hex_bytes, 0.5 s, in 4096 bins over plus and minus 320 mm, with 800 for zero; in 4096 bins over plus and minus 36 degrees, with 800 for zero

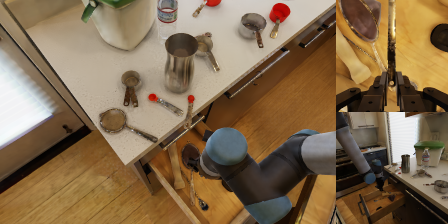R 120 700 139, 0 100 0, 94 0 -35, 9. Camera 552, 0 89 46, 100 0 0

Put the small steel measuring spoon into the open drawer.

7538F8A01800800800FFB
